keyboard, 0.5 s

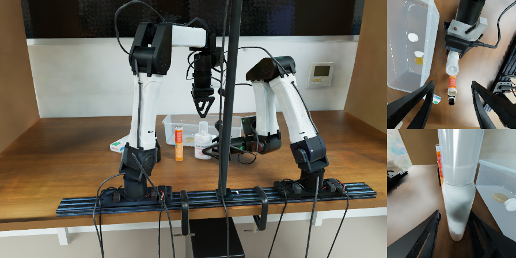R 42 473 967, -97 22 14, 15 1 99, 47. L 33 325 971, 1 100 0, 11 0 -99, 62. Camera 511, 0 37 93, 100 0 0

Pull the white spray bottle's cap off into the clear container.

R> a6 r1 w7 L> d3 f30 w6
